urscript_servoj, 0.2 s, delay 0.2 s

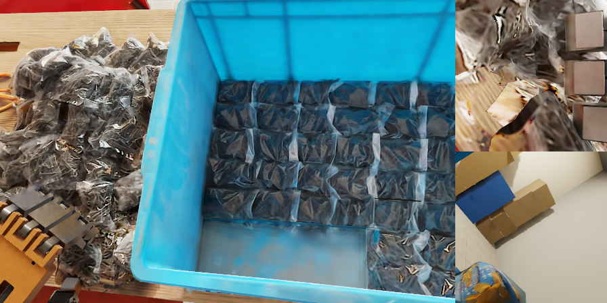R joints 99 -83 -140 -58 -113 128 151, 326 -426 123, 93 2 -37, 0 100 4, 114, tips -129 -30 147, -226 -162 112, -204 -195 108, -175 -220 96. L joints -57 -84 -112 119 -114 -45 -68, 405 320 72, 5 13 -99, 95 31 9, 42, tips -134 59 129, -142 114 126, -113 135 125, -86 158 115. Camera 389 -72 758, 32 22 -92, 17 -97 -17
servoj([1.7268, -1.4425, -2.4372, -1.0051, -1.9717, 2.2328, 2.6336]) # right
rq_move(0) # right
set_thumb([-0.129, -0.030, 0.147]) # right
set_index([-0.226, -0.162, 0.112]) # right
set_middle([-0.204, -0.195, 0.108]) # right
set_ring([-0.175, -0.220, 0.096]) # right
servoj([-0.9881, -1.4622, -1.9502, 2.0794, -1.9877, -0.7781, -1.1891]) # left
rq_move(166) # left
set_thumb([-0.134, 0.059, 0.129]) # left
set_index([-0.142, 0.114, 0.126]) # left
set_middle([-0.113, 0.135, 0.125]) # left
set_ring([-0.086, 0.158, 0.115]) # left

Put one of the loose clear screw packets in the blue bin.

servoj([1.7268, -1.4476, -2.4392, -0.9976, -1.9714, 2.2368, 2.6351]) # right
set_index([-0.225, -0.162, 0.112]) # right
set_middle([-0.203, -0.194, 0.109]) # right
servoj([-1.1236, -1.2108, -1.9991, 1.9775, -2.1115, -0.9704, -1.3625]) # left
rq_move(169) # left
set_thumb([-0.134, 0.058, 0.130]) # left
set_middle([-0.112, 0.135, 0.124]) # left
